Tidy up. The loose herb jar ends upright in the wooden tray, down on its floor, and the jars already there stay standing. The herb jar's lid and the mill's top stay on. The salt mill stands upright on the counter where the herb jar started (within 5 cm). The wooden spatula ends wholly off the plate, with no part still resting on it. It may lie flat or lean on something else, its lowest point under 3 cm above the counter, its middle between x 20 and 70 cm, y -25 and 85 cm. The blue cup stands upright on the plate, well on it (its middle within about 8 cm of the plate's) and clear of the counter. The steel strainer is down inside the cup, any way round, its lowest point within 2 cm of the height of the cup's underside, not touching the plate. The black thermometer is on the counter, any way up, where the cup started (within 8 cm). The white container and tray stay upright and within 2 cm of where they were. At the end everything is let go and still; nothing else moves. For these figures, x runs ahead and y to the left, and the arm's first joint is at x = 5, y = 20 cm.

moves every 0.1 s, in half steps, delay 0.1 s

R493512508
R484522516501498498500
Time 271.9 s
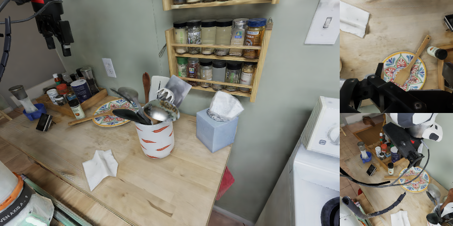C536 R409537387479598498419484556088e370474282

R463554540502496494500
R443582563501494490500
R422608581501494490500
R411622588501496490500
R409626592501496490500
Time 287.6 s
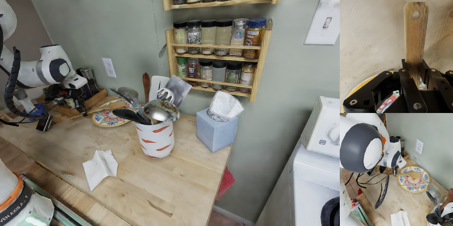C536 R381623423501600502462498592022e385478336

R495486477493496502490
R497486484
R499488489
R503492492
R504498493
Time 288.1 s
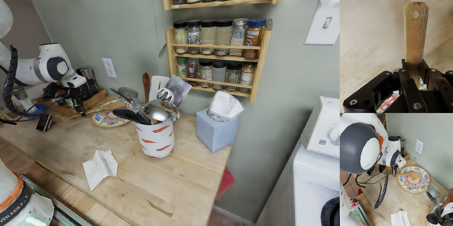C536 R380621421500600499461500592022e385477335

R504502495
R501504496
hold
hold
R499500504
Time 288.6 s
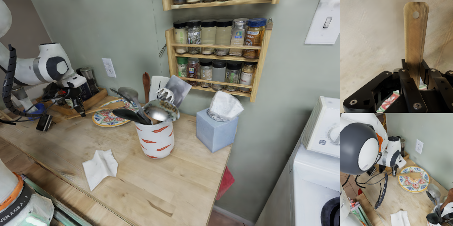C536 R381621420500600499460501592022e384477334

R499500504
R499500504
R499500504
R499500504
R501500504
R501500504
R493496489502514501490
R488492473502524501490
R470486433503554499490
R451482397503578499490
R441484387503584497490
R443486390503580497490
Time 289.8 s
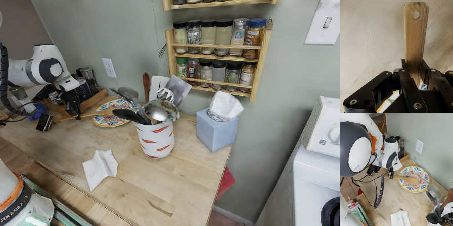C536 R376621412498600498486502599022e382475329

R462506419504568495490
R480526447503558497490
R493546472503542497490
R498558489503532499490
R498560499503518499490
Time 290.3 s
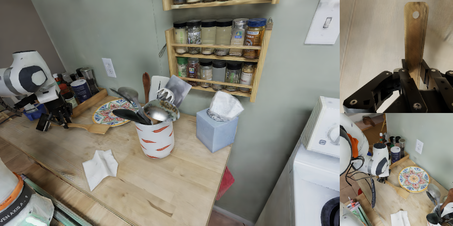C536 R370622399500600499523501597022e378473321

R497562503502510501490
R496554505
R498548506
R500534506
R499524508
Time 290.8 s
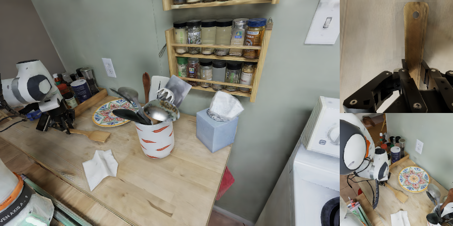C536 R369630398500600500528500596022e380475328

R499516510
R501510511
R501510511
R501510511
R499510510
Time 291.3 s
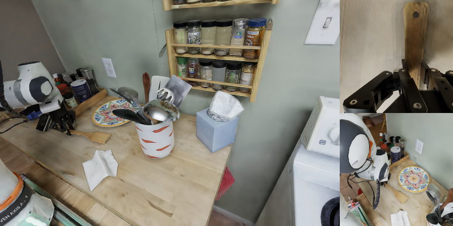C536 R370632398500600500528500596022e381475330

R497508508
R496506505
R497502503
hold
hold
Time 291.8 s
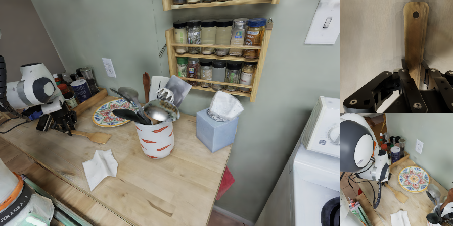C536 R370633400500600500529500596022e382476332

hold
hold
hold
hold
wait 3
R501498498500500500527
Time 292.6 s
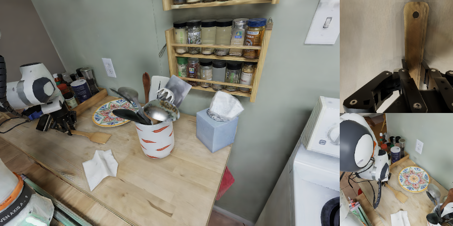C536 R369633400500600500529500596022e382476332

R501496498500500500527
R501482498500500500528
R501466498500500500519
R480430508498498499514
R461400516496494499506
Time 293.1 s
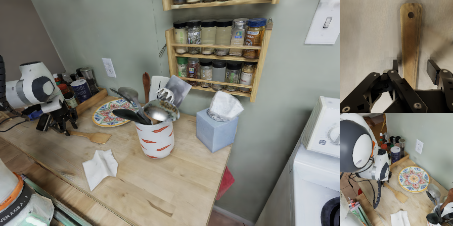C536 R369631401499600501530499595049e381476330

R424380535496490499509
R400372550498488499505
R383376557497488501508
R378384560496490501500
R375392563493492502509
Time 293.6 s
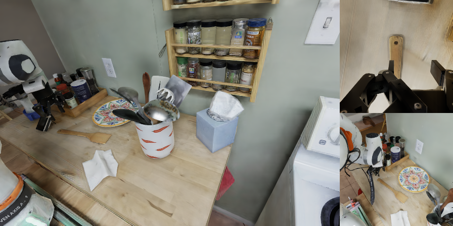C536 R355611410501600503524497597061e375472319

R374398567493494502500
R372404570493494502509
R370410576491494501505
R368424584491492501508
R364434589489492501500
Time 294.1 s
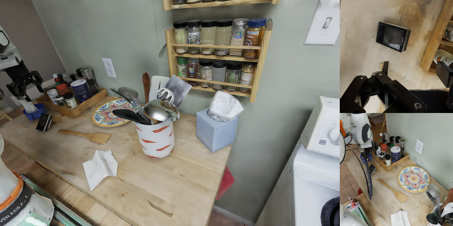C536 R331589422501600504519496598074e373473320

R358448595489492502509
R352458599489492502505
R354472600489494502508
R358482599489494502500
R387494582489496502500
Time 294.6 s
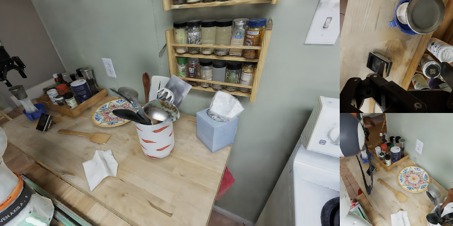C536 R306577437501600504513495599085e371479337

R413502568489498502500
R451506545491500501500
R475506530491500501500
R490504516494500500500
R497502509494500498500
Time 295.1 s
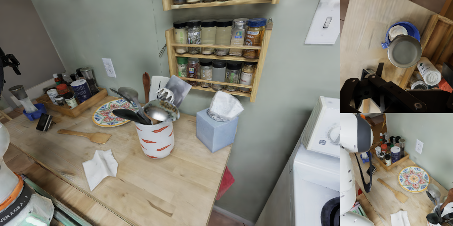C536 R293576447499600502512498599087e366488351

R499502504
hold
R497504503
R499504504
R499504502
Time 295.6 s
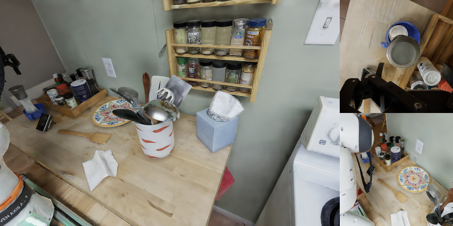C536 R293576447500600500512500599087e366490353

hold
hold
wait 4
R497514490
R493530485
R491566482
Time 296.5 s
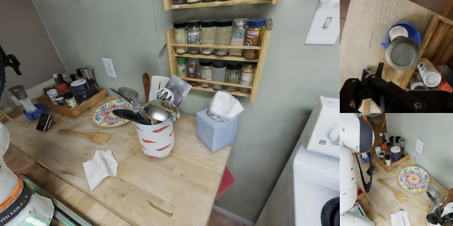C536 R292577447500600499512501599087e365491354

R491600482
R492610491
R495606496
R497580501
R497556501504500506500
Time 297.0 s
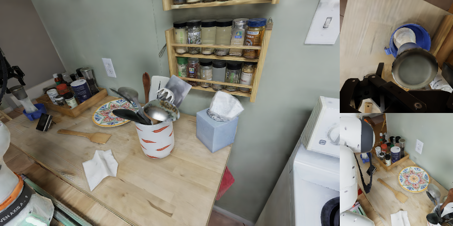C536 R291592444502600498512502599087e364493356

R497530503504500506500
R496514501505500504500
R496506501505500504500
R496506501505500504500
R496506501505500504500
R497506501505500504500
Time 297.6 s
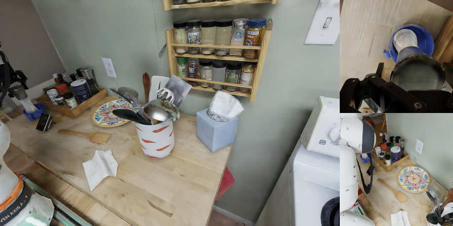C536 R291597445501600498512502599087e364494358

R500506500503500503460
R503504497502502501460
R505500498502502501460
R505496498502500501460
R505478498500500500460
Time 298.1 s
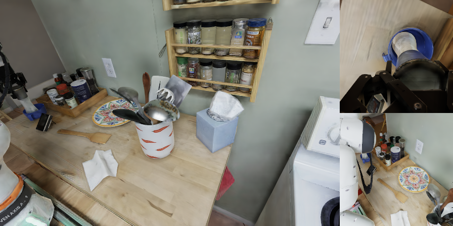C536 R290598445500600499512501599065e364494358

R504460499500500500460
R503420499500500500460
R503384499
R500378494
R496386492
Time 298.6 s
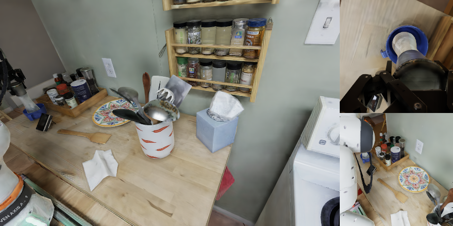C536 R292591446500600502513498599065e364492355

R492420491493498502490
R491452490493496502490
R490474492490496503490
R487482494490496503490
R487482494490496503490
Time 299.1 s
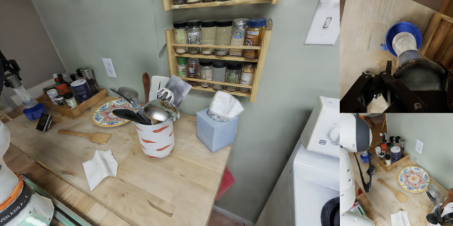C536 R293581446501600504514496599065e365488351

R487482494490496503490
R488484498492496504490
R489488502495496502490
R490496503
R494502504
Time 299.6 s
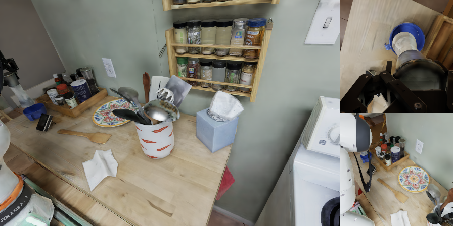C536 R292579444500600500512500599065e365489352

R497506503
R499504502
hold
hold
R503496499
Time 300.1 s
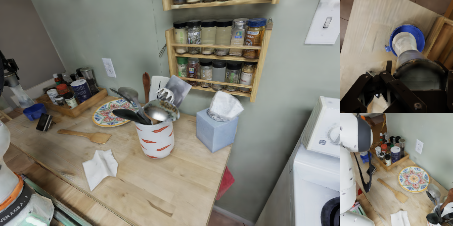C536 R291579445500600499512501599065e365489352

R503498499
R503498497
R503498497
R503498497
R503498497
R503498497
R517492493
R531488489
R573474478
R610464468
R646454455
R667448445
R676450436
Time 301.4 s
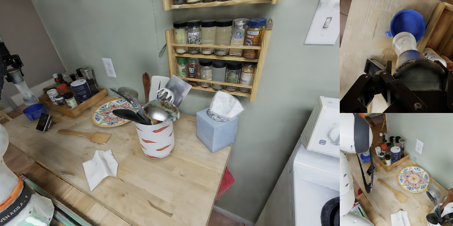C536 R304574443499600498511502599065e369484345

R680454432
R681464433
R683470436
R679482447
R673490458
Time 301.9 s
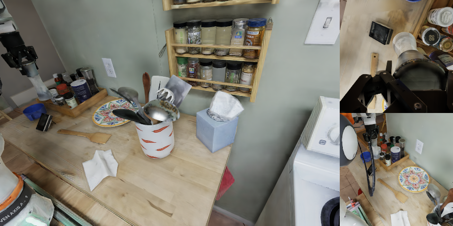C536 R336564434500600498511502599065e375474325

R658504472
R643514483
R611544491
R585570499506502502490
R554596504506502502490
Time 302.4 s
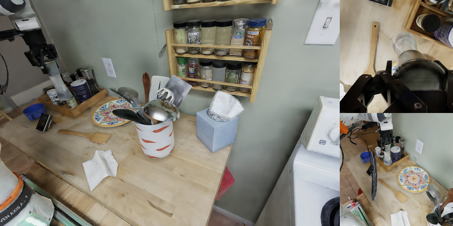C536 R363565430501600497511503599065e377472316

R534612505506502502490
R521618507506500502490
R514620509
R514608509
R513598511
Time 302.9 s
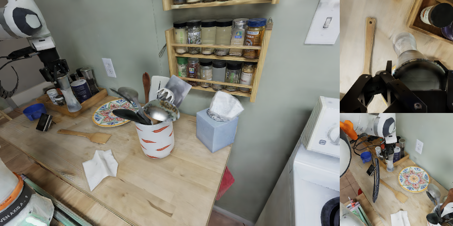C536 R367584429499600497512503599065e378473320

R515576512505500498490
R513562511505500498490
R513546511505502498490
R513538511508502496490
R513526511508502496490
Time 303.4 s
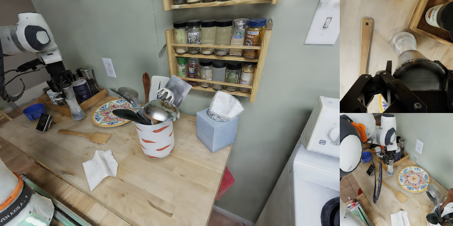C536 R367596429498600497511503599065e380474326

R514520509506504496490
R514514507505504498490
R512512508505504498490
R512512508505504498490
R512512508505504498490
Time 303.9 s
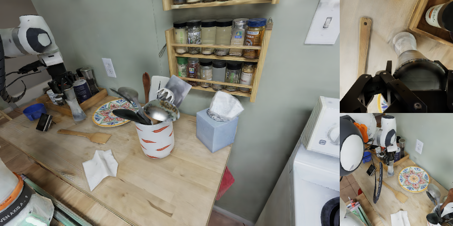C536 R368597430499600498510503599065e380474327

R511510506505504498490
R508508503
R504504501
hold
hold
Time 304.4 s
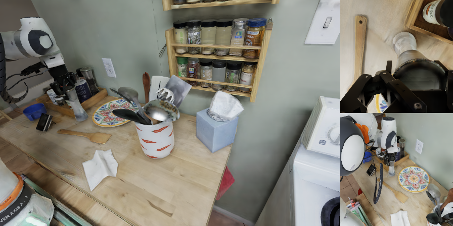C536 R369599430500600500512500599065e380474327

hold
hold
R500498500500498500523
R500498500500498500523
R500498500500498500523
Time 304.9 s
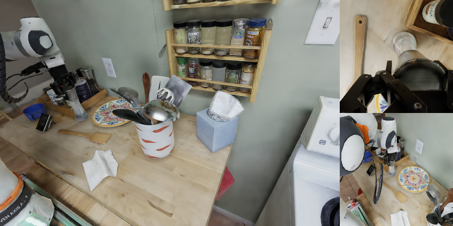C536 R369599431500600500512500599068e380474327

R501498498498498499516
R499484497498498499508
R499472496
R499440496
R499412491496494501500
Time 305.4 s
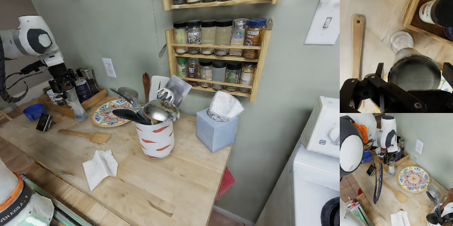C536 R369596432500600502512498599088e380474326

R477420492496480501495
R454440493497468503495
R410490499497448503488
R376532504494430504492
R352562513496416505485
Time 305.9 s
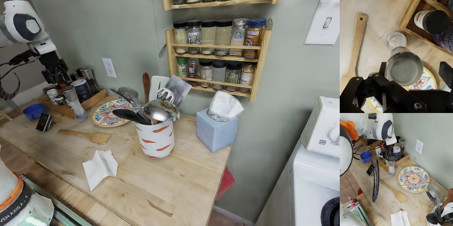C536 R364585433502600504495496600077e378473321

R343580527498408506491
R341590539501404504484
R342592547501404504491
R341592551498402506484
R338592552497402508491
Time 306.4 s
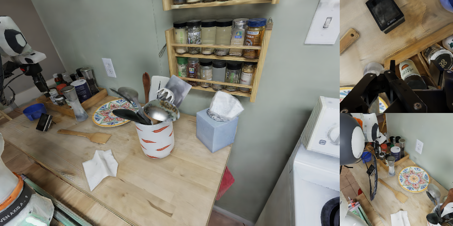C536 R335596435499600506441495581055e375477333

R345590551497406508485
R350588550497412508492
R380572541497430508492
R407558536497448508500
R444538527498468506500
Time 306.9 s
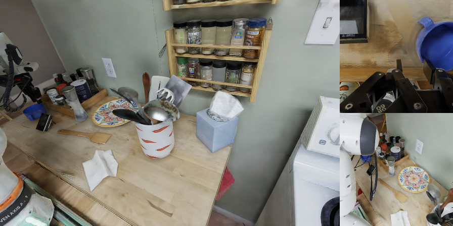C536 R310609441494600504408493539037e373487351

R468524519497482503500
R482514511497490503500
R485512506497492501500
R489510502497494501500
R489512501497494501500
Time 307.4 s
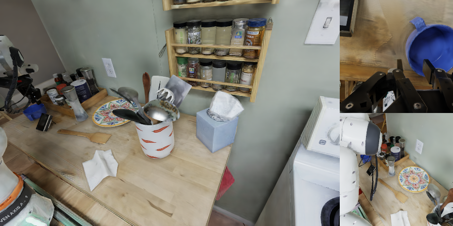C536 R306612444492600504405491531036e372491356

R492512499
R494510498
R496506499
hold
hold
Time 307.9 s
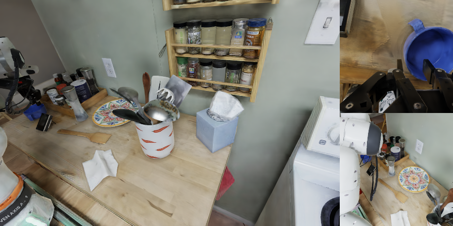C536 R304613444491600503405491528036e372492357

R503496499
R503496499
R503498497
R503498497
R503498497
R503498497
R503498497
R503498499
R503498499
R503508499
R504520499
R504548499
R503576499
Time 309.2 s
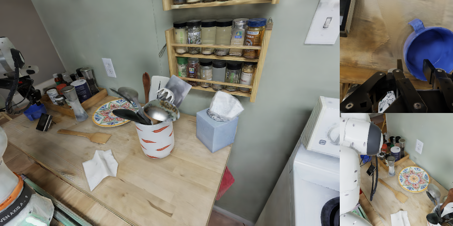C536 R305614444492600502404491528036e371493358

R500582500
R494578504
R491560508503506503500
R490544509503506503500
R490528511505506504500
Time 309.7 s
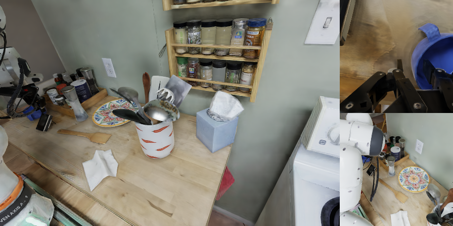C536 R306625442493600500404493527036e371497362

R491518514505506504500
R491512514505506504500
R493510514505506504500
R491510514505504504463
R491512514505504504463
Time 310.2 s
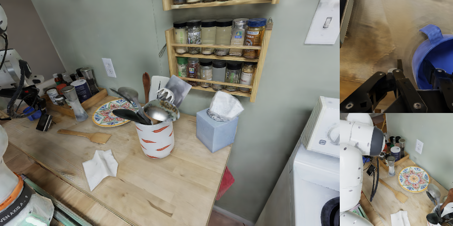C536 R305626442493600500404493527035e370498363

R492512510504504501467
R496510507504504501477
R496506505502502501486
R499500502500500500495
R500480500500500500495
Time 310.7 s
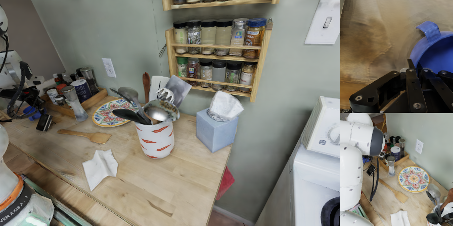C536 R304628444492600502405492529005e370498363

R500460500500500500495
R500442500
R502426494
R505436487
R507450479494500498495
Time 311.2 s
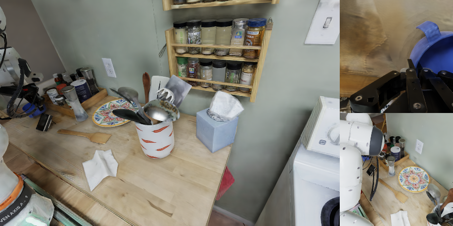C536 R304623447491599505405490529005e370497362

R508468475492498499495
R510478476492498499495
R508484475492498499495
R508484475492498499495
R509484480494498500495
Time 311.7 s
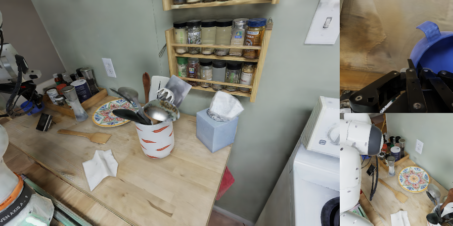C536 R304620446492600504405491530005e370495361

R507486486
R508492490
R505498491
R502502494
R501502498
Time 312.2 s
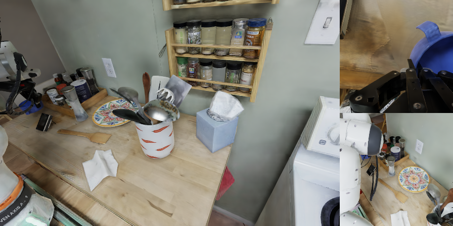C536 R305618444492600502405492529005e371494359

R500502500
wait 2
R499500504
R499500504
R499500504
R497500503
R497500503
R497500503
R499484504
R499468504
R510426501
R522388497499498497495
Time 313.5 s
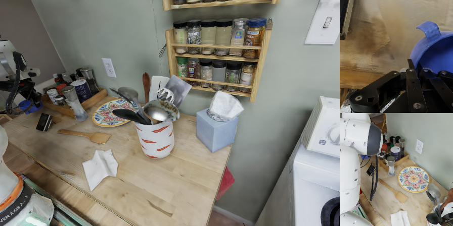C536 R304616444491600502405491529005e371492357

R557364488498498495495
R586352479496498492495
R617366472497498490495
R641384464497498490495
R655404460496498492495
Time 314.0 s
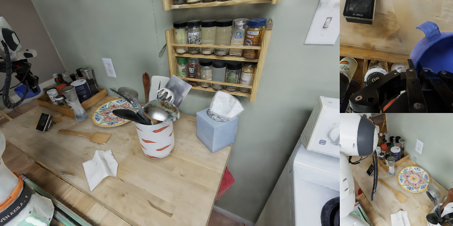C536 R316592445492600503405492529005e374483345

R660414458496498492495
R663422461496498492495
R665424463496498492495
R665428468496498492495
R666432472496498494495
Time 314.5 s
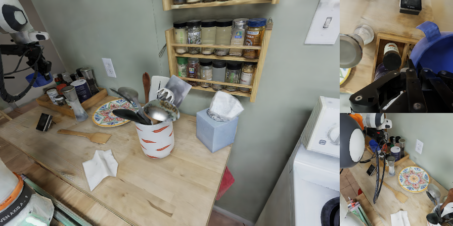C536 R346575441496600502404495528005e377475328

R667446475496498494495
R670458478496498494495
R670478478496498494495
R670492478495498496495
R671508476495498496495
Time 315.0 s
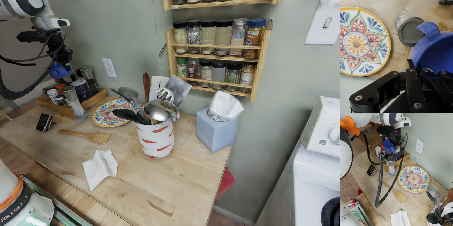C536 R379566438499600501404499527005e380473320

R673520477495496496495
R671532476496496494495
R672542480496496492495
R660556489498496493495
R652568495499496491495
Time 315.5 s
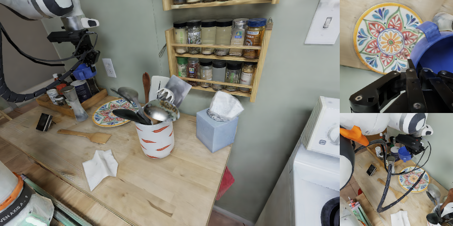C536 R411570433500600500404500527005e384473320

R613568503498496493495
R578562508498496493495
R542542512498498493495
R523526514498498493495
R515512512500498494495
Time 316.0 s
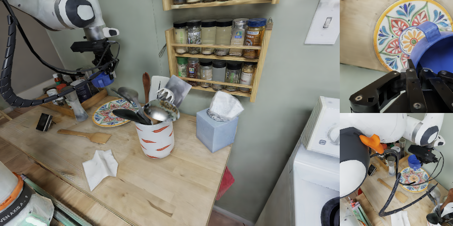C536 R427579431501600499404501527005e389474324

R513506511500498494495
R513506511500498494495
R513506511500498494495
R509506510
R506506508
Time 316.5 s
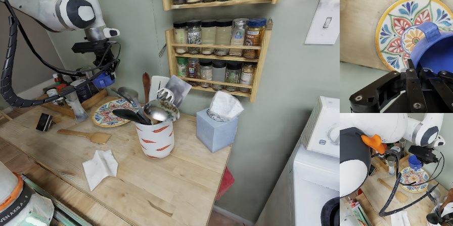C536 R428580431502600499403503525005e389474325

R504504508
R502502507
R501500504
R501498504
R501496504
